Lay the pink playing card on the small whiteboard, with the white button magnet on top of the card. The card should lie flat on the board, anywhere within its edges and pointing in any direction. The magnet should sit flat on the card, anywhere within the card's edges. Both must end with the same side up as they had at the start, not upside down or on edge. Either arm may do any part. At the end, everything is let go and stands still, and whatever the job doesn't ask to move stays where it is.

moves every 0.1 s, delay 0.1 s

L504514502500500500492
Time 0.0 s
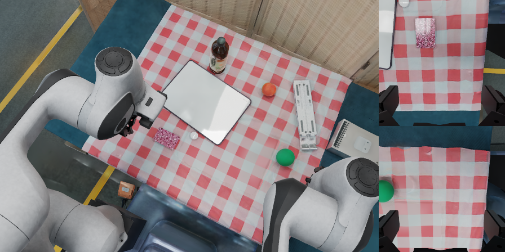C572 R577724272501600498458499409085e523639167 L465723328498600501454500411085e412639222

L508529503500500500492
L508525503
L508522503500500499494
L509523504500500499494
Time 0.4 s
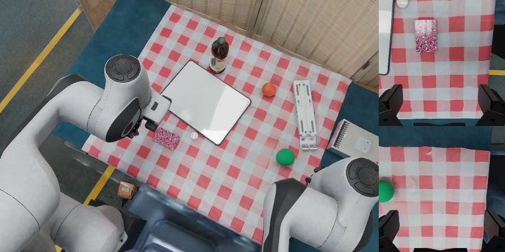C572 R577724272501600498458499409085e523639167 L467732329499600501454500411074e415637227

L511536503
L512538505
L511532505
L511532504
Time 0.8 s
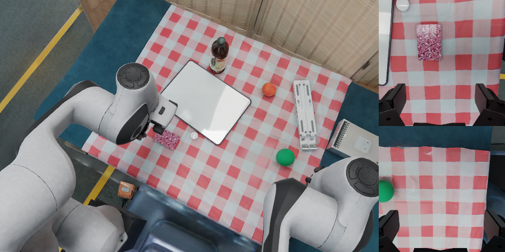C572 R577724272501600498458499409085e523639167 L471745330499600500454500411071e418634235

L511534504
L511534504
L510533505
L510534504
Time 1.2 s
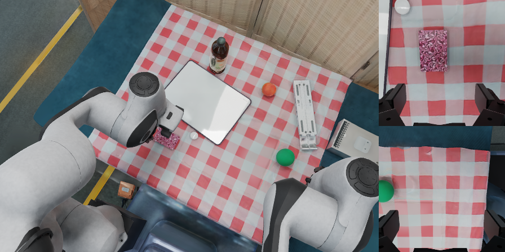C572 R577724272501600498458499409085e523639167 L475759331499600500454500411071e425631247

L510534504500499499500
L509531504
L506519503
L504515502
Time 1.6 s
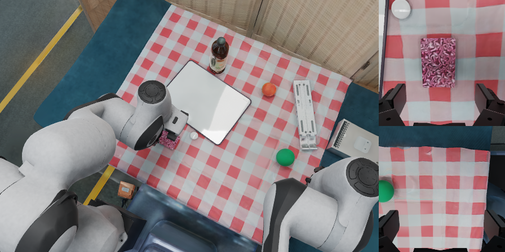C572 R577724272501600498458499409085e523639167 L478774333500600500455500411071e433631261

L503514501
L503518501
L502515501
L502509502
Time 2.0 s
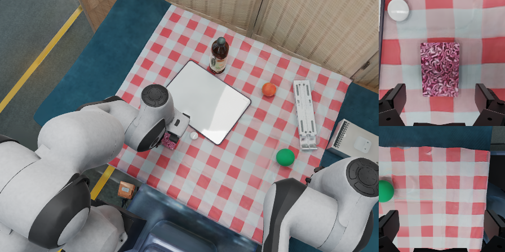C572 R577724272501600498458499409085e523639167 L479780333500600500455500411071e437632267

L501507501
L501508501
L501508501
L501508502
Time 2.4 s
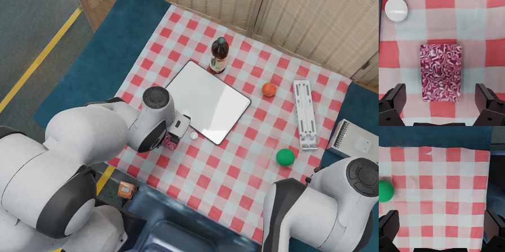C572 R577724272501600498458499409085e523639167 L480783333500600500455500411071e439633271

L501507502
L501504501
hold
hold
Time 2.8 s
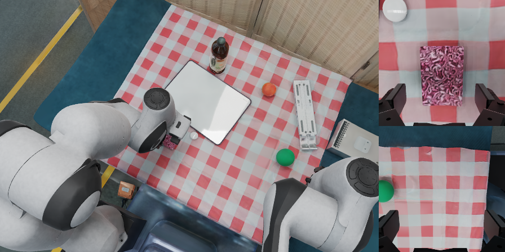C572 R577724272501600498458499409085e523639167 L480784333500600500455500411071e440634274

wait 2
L499509500
L499516500
L500519500
L500514501
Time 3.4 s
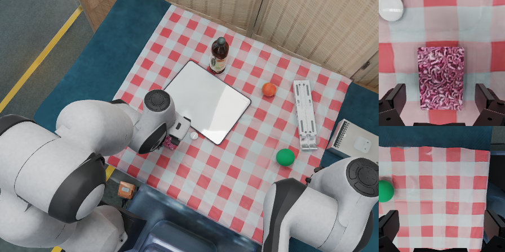C572 R577724272501600498458499409085e523639167 L480789333500600500455500411071e442635277

L500509502
L500508501
L500509500
L500508500
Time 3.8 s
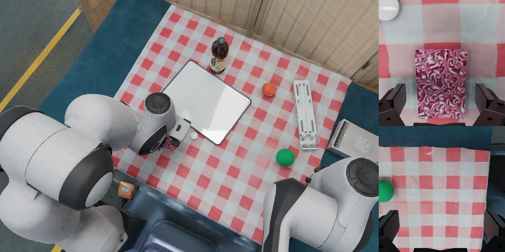C572 R577724272501600498458499409085e523639167 L480793333500600500455500411071e444637281

L500506501
L501505501
L501505501
L500504501500500500460
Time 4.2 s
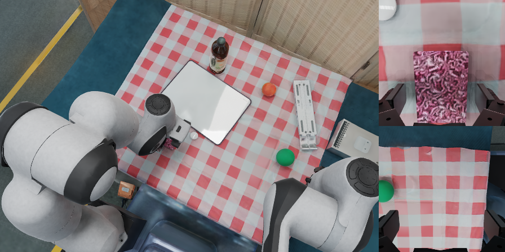C572 R577724272501600498458499409085e523639167 L480794333500600500455500411071e445638283

L500502501500500500460
L500500501500500500460
L500500500500500500460
L500501500500500500460
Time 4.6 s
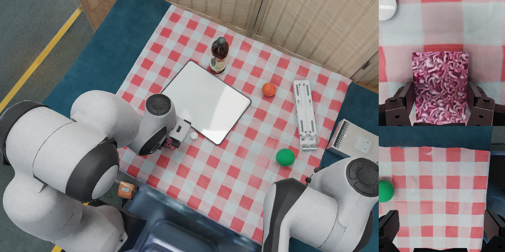C572 R577724272501600498458499409085e523639167 L480795333500600500455500411052e445638284

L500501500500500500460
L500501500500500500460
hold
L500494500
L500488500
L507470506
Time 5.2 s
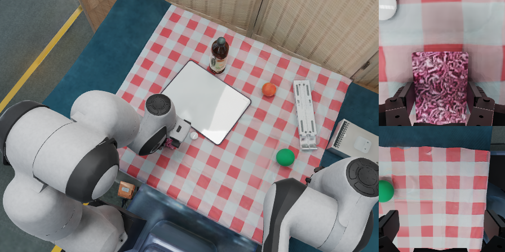C572 R577724272501600498458499409085e523639167 L480793334500600500455500411052e444637281

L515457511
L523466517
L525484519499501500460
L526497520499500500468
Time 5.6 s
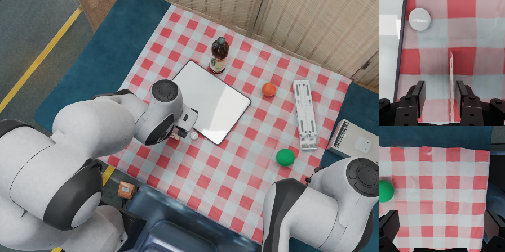C572 R577724272501600498458499409085e523639167 L488780340500600501454500411025e441634274

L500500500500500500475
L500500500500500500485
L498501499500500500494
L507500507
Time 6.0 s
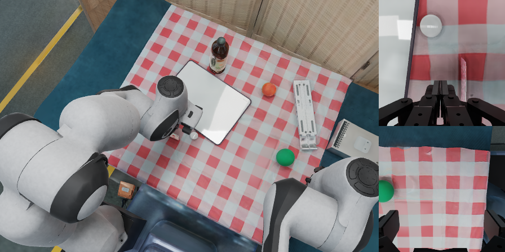C572 R577724272501600498458499409085e523639167 L490781342500600500454500411001e443635277

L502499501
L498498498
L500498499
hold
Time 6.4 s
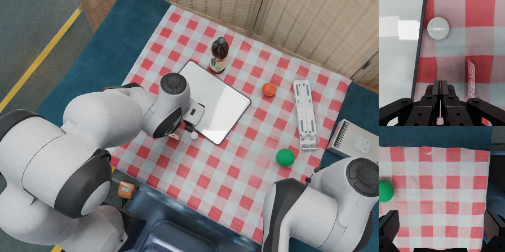C572 R577724272501600498458499409085e523639167 L491781342500600500454500411001e443636278

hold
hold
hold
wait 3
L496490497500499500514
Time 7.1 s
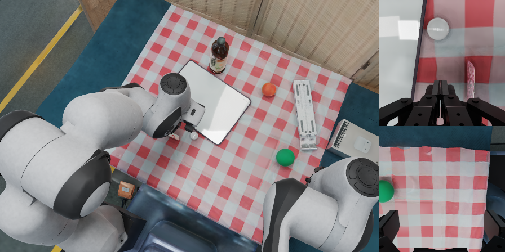C572 R577724272501600498458499409085e523639167 L491781342500600500454500411001e442635276

L491481495500498500511
L488485492500498500532
L489497491500499500523
L491506492499500500520
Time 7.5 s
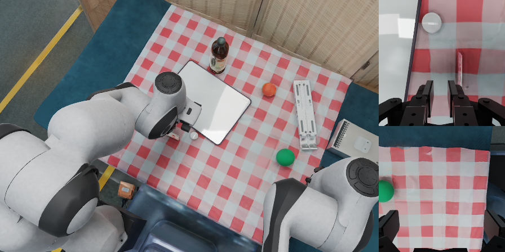C572 R577724272501600498458499409085e523639167 L486776339499600500456499410025e439633271

L493502496500500500511
L494499497
L494500496500499500500
L494501496
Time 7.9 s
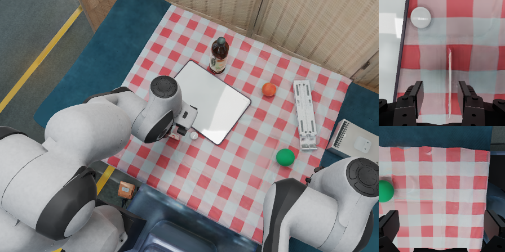C572 R577724272501600498458499409085e523639167 L484777337499600499457499410036e438633269

L495501497
L496500497
L498500499
hold
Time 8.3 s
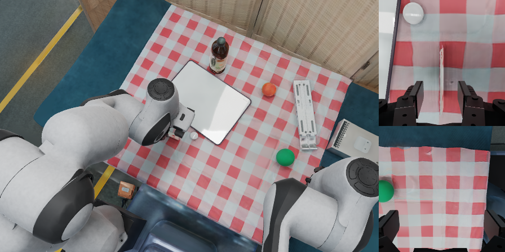C572 R577724272501600498458499409085e523639167 L482777336499600499458499409036e437632268

hold
hold
hold
L500507500500500499490
L500513500500499499490
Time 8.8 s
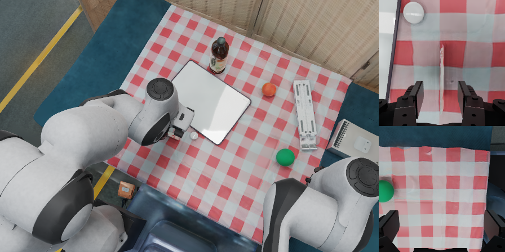C572 R577724272501600498458499409085e523639167 L482777336500600499457499409032e438633269

L500515499500499500494
L501510500
L501506501
L500507500
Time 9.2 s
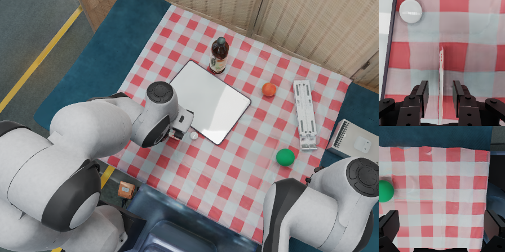C572 R577724272501600498458499409085e523639167 L482782336500600499458499409026e440634273

L500507500
L500506500
L500506501
L500504500500500500474
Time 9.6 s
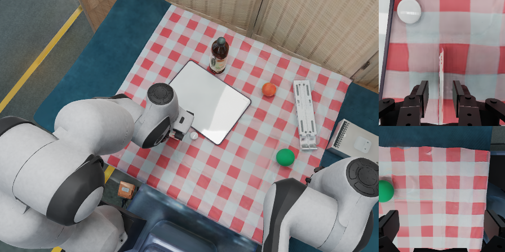C572 R577724272501600498458499409085e523639167 L482784336500600499458499409026e441634275

L500502501500500500474
L500499501501500500478
L500499500500500500488
hold
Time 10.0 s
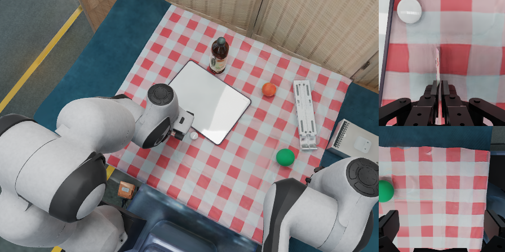C572 R577724272501600498458499409085e523639167 L482785336500600500458500409002e441635276

hold
hold
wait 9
L501491501503500499498
L501482502507500497498
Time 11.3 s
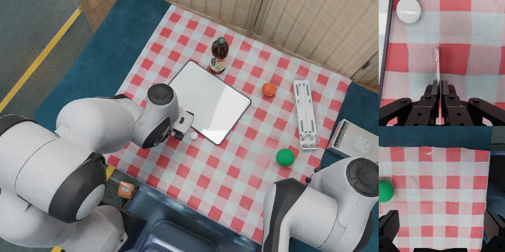C572 R577724272501600498458499409085e523639167 L482784336500600500458500409002e441634274

L511481510510500496498
L520487517510500496498
L526493522509500496498
L526497523508500496498
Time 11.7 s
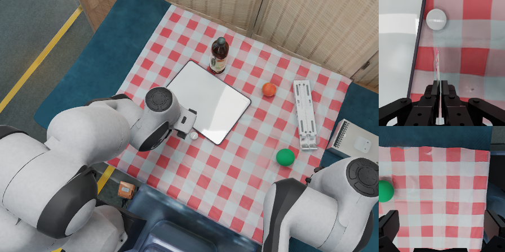C572 R577724272501600498458499409085e523639167 L489777343507599515459516410002e440634272

L525501523509500496498
L527505525510500496498
L527506525510500496498
L526505524509500496498
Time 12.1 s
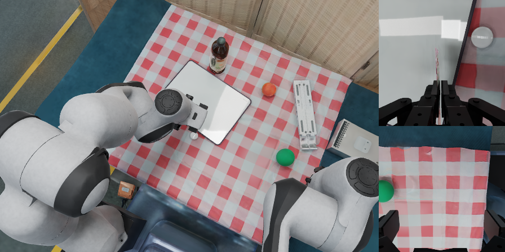C572 R577724272501600498458499409085e523639167 L499777351512596526459529413002e444636279

L524503523509500496498
L516503515506500497498
L513503511505500498498
L511502511504499498498
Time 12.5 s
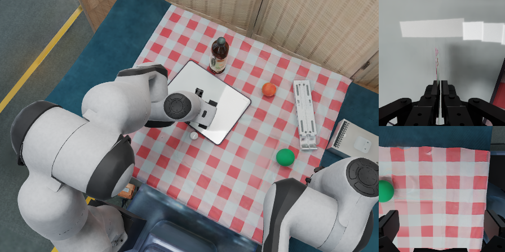C572 R577724272501600498458499409085e523639167 L508778359517591537461540417002e454641284

L513502512505500498498
L511504510504500499498
L507503507503500499498
L505502506
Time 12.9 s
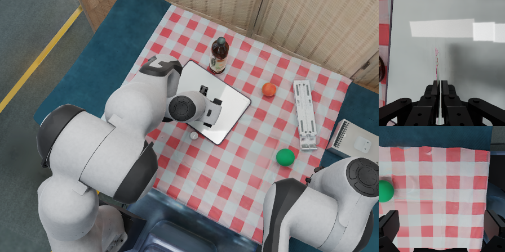C572 R577724272501600498458499409085e523639167 L513779363519589542463546420002e463645282

L505501505502500498498
L504501505e523510491
L507502504502501499498e523511490
L506502505502500500498
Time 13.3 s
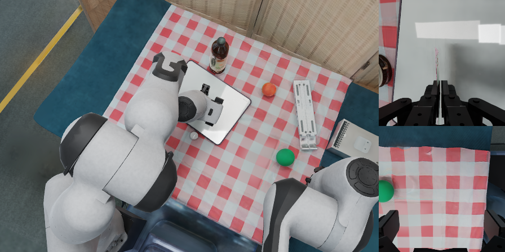C572 R577724272501600498458499409085e523639167 L515779365520587544463548421002e471648280

L501499504
hold
hold
hold
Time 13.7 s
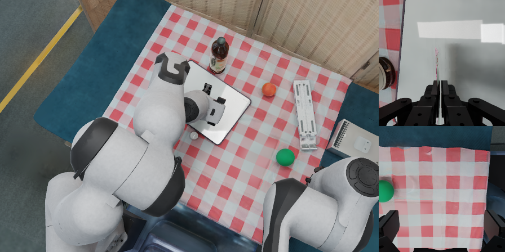C572 R577724272501600498458499409085e523639167 L515779366520587545464550421002e474649278

hold
hold
L500506500
L500510500
L500512500
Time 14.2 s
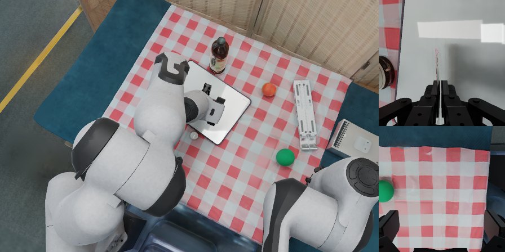C572 R577724272501600498458499409085e523639167 L515781366520587545464549421002e476651278

L502509501
L501505502
L500506502
L500507500
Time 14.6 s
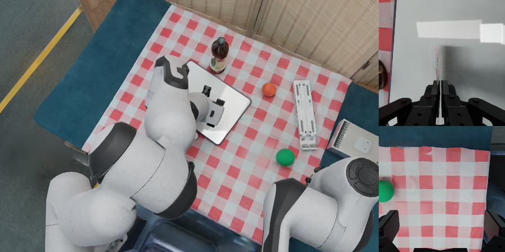C572 R577724272501600498458499409085e523639167 L515784366520587545464549421002e481655278

L501506500e502503502
L501503501e498499503
hold
hold
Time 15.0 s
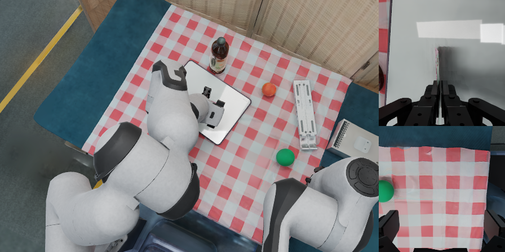C572 R577724272501600498458499409085e523639167 L515786366520587545464550421002e482656278

hold
hold
hold
hold
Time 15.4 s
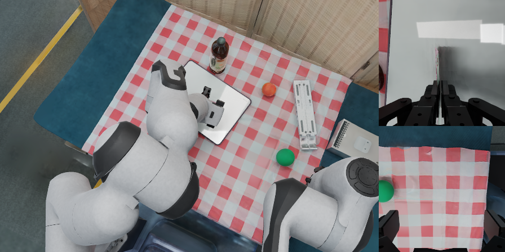C572 R577724272501600498458499409085e523639167 L515786366521587545464550421002e482656278

L500500500500500500540
L500500500500500500540
L500500500500500500540
L500500500500500500535
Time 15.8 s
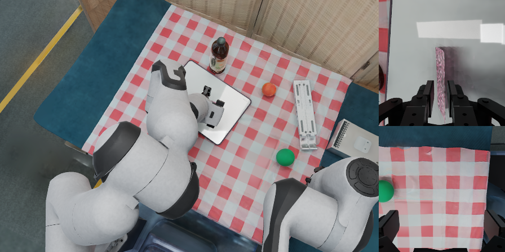C572 R577724272501600498458499409085e523639167 L515786366521587545464550421024e482656278

L500500500500500500526
L500500500500500500517
L500500500500500500508
hold
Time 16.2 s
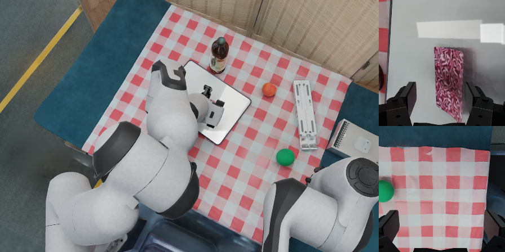C572 R577724272501600498458499409085e523639167 L515786366521587545464550421050e482656278

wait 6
L499498499
L499496498
L497489494
L495483491
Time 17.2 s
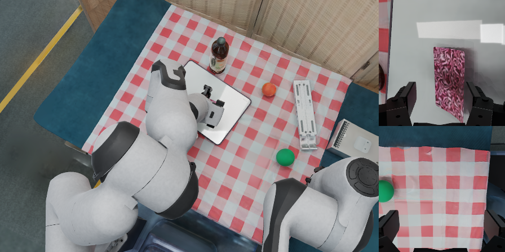C572 R577724272501600498458499409085e523639167 L515785366521587545464550421050e480654277

L493475486
L492471484
L494482489
L497495497
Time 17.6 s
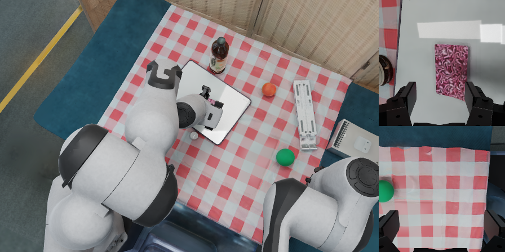C572 R577724272501600498458499409085e523639167 L513774360521587545464550421050e470645274

L499504501
L502502500
hold
hold
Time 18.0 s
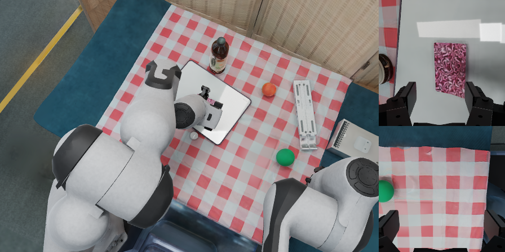C572 R577724272501600498458499409085e523639167 L513775360520587545463550421050e468644274

hold
L498501495497493499500
L496502490494485498500
L496501487492482499500
L496502488492483499500
L497505487492483499500
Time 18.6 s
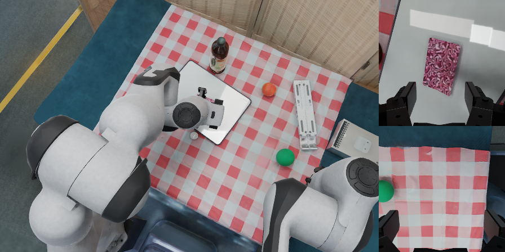C572 R577724272501600498458499409085e523639167 L511775357514590542483543411050e458640276

L498505487492483498500
L498503488492483499500
L496502489492483499500
L497502488493483499500
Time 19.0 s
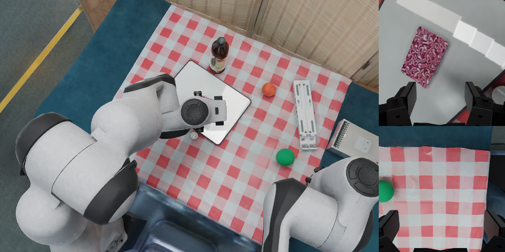C572 R577724272501600498458499409085e523639167 L509777352505595532512531406050e454638276

L498503487493483498500
L497503487492483498500
L497503488492483498500
L497503488492483499500
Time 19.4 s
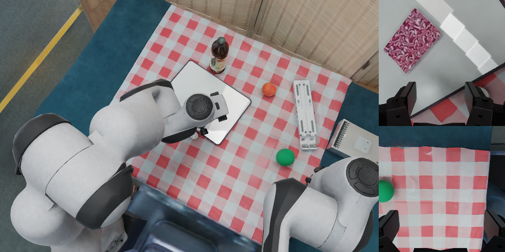C572 R577724272501600498458499409085e523639167 L508778347501597524535522409050e453637275

L498503487493483499500
L498503488492483498500
L498503488492483498500
L497504488492483498500
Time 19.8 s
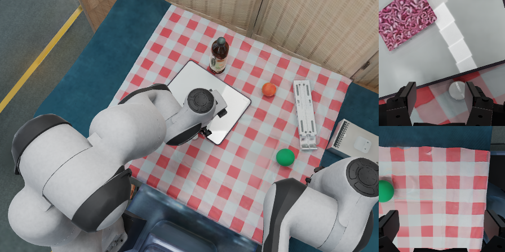C572 R577724272501600498458499409085e523639167 L507780342499599513558511419050e452637274

L499504489493483499500
L500502493496490499500
L500502495496492499500
L499504494496490499500
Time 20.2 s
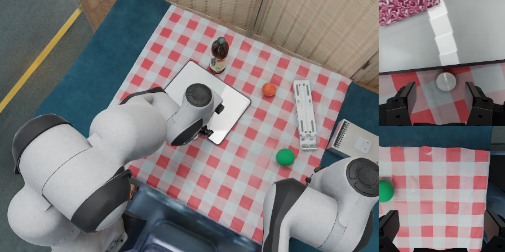C572 R577724272501600498458499409085e523639167 L506781338499600504575503434050e452637274

L499505493495491499500
L500506495498495500500
L500507497
L500508498
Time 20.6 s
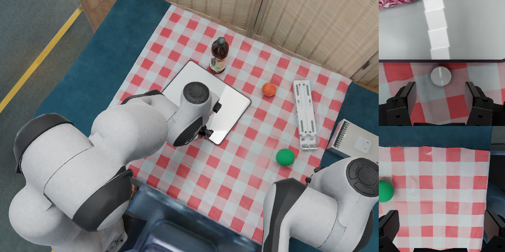C572 R577724272501600498458499409085e523639167 L505783336500600500580500440050e453637275

L500505498
L501502499
hold
hold
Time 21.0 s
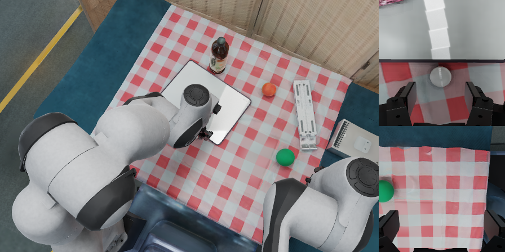C572 R577724272501600498458499409085e523639167 L505784336500600500580500440050e455638276

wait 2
L500508500
L500515500
L501518501
L501511502
L501506502
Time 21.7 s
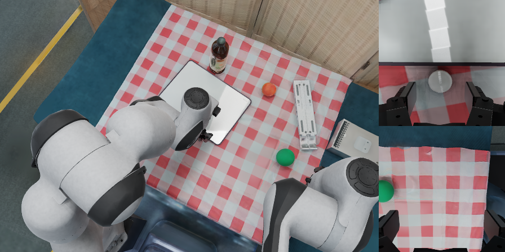C572 R577724272501600498458499409085e523639167 L506790335499600500580500440050e459640277

L500506501
L500509500
L501509501
L500506501
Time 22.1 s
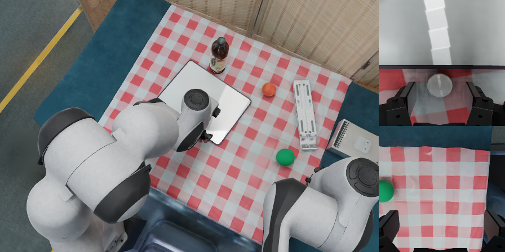C572 R577724272501600498458499409085e523639167 L505792335499600500580500440050e461641279

L500505501
L500504500
L500503501500501500460
L500502501500500500460
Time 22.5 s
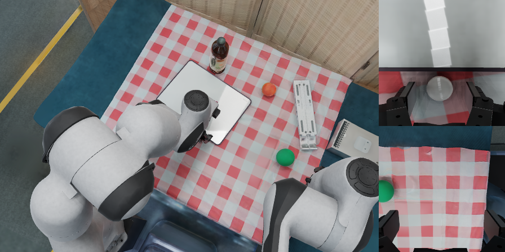C572 R577724272501600498458499409085e523639167 L505794335499600500580500440048e462642279

L501500501500500500460
L500501500500500500463
L500501500500500500473
L500501500500500500474
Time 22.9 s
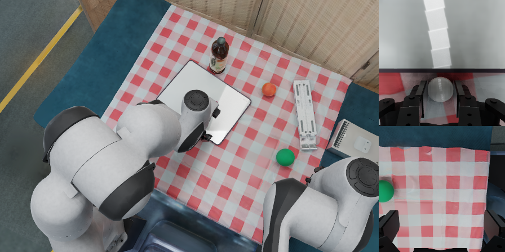C572 R577724272501600498458499409085e523639167 L506794336500600500580500440026e461642279

L500501500500500500474
L500501500500500500474
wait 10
L500489502
L501478504
L504474516
L508480526
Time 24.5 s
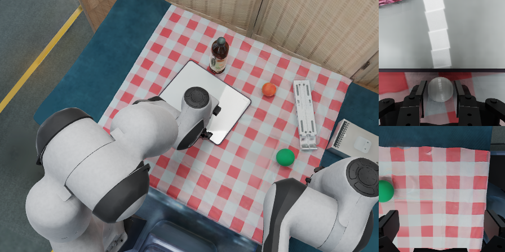C572 R577724272501600498458499409085e523639167 L506787338500600500580500440026e460641279

L509488531
L510493531
L510494532
L509498532
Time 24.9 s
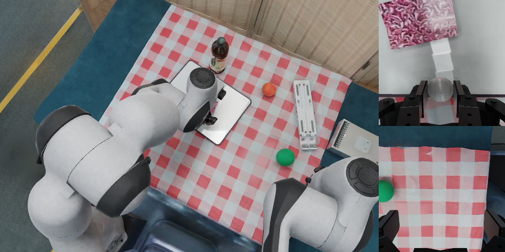C572 R577724272501600498458499409085e523639167 L510784350500600500580500440026e460642281

L507499520
L506498514
L505498513
L505498517
